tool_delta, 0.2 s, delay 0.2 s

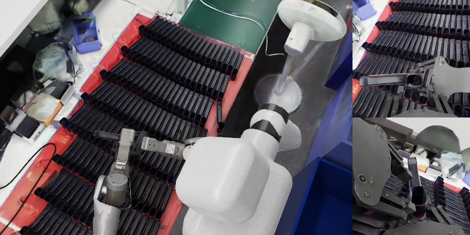R -179 1207 451, -94 20 29, 20 -36 91, 23. L -178 1166 416, -1 64 77, 98 17 -13, 42. Camera 1379, 0 91 41, 100 0 0

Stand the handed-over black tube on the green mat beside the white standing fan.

R453568478475483519477 L450449414494495512501
